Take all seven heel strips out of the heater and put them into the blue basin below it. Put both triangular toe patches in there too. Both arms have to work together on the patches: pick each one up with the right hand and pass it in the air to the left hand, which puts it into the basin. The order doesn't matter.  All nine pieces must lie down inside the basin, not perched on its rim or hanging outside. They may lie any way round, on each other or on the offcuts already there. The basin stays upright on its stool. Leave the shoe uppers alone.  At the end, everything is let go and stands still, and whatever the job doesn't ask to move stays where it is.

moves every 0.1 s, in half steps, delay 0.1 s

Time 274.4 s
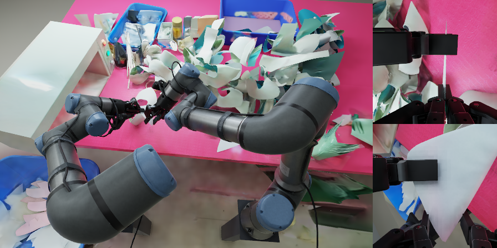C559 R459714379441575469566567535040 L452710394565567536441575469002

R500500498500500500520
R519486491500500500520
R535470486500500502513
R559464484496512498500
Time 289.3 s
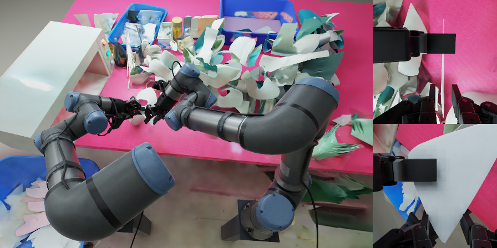C559 R459713379441575469566567534041 L452710394566567534441574468014

L502500500500500500494
hold
hold
hold
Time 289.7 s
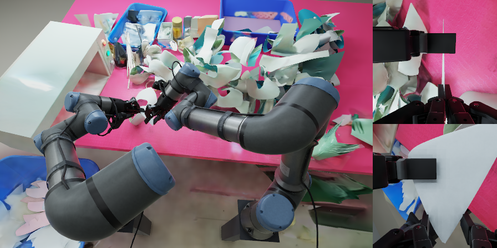C559 R459713379441575469566567534041 L452710394566567534441574468002

R500498498500500502520
R500498498500500502520
R518484493500500502520
R537470488500500500514
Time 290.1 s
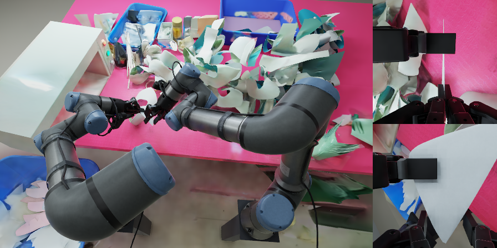C559 R459713379441574469566567534053 L452710394566567534441574468002

R573458480
R592458478
R622464477 L474508492496490504498
R632472478 L451514485490480507498
